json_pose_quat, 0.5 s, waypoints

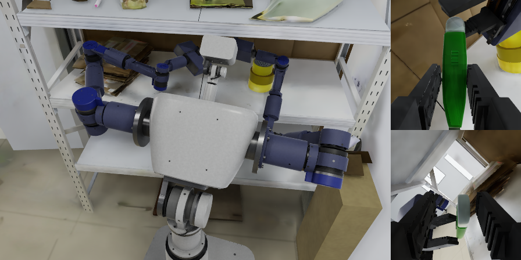R 702 81 243, 4 99 9, 65 4 -76, 30. L 657 120 222, 89 -40 -20, -45 -79 -43, 19. Base. Camera -603 -212 981, 69 22 -69, 30 -95 0
{"right": {"position": [0.702, 0.081, 0.243], "rotation": [0.688, -0.638, -0.219, -0.269], "gripper": 0.030}, "left": {"position": [0.657, 0.120, 0.222], "rotation": [0.008, -0.701, 0.327, -0.634], "gripper": 0.019}, "base": [0.000, 0.000, 0.000]}

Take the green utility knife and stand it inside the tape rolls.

{"right": {"position": [0.704, 0.082, 0.243], "rotation": [0.686, -0.640, -0.218, -0.270], "gripper": 0.000}, "left": {"position": [0.657, 0.121, 0.223], "rotation": [0.007, -0.701, 0.326, -0.635], "gripper": 0.044}}
